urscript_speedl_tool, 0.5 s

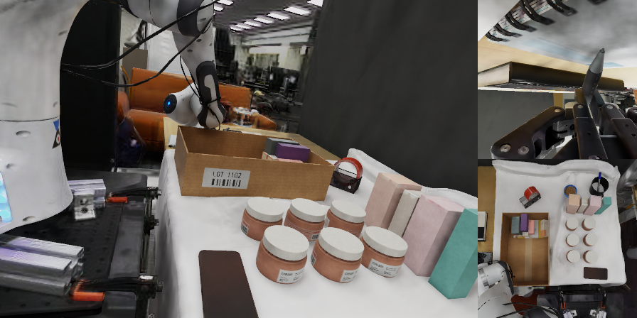R -40 300 1205, 49 43 76, -84 0 54, 12. Camera 347, 6 31 95, 98 -19 0

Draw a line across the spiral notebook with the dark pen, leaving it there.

speedl(in_tool([-0.008, -0.032, 0.023, 0.00, 0.00, 0.00]), a=5)
rq_move(254)
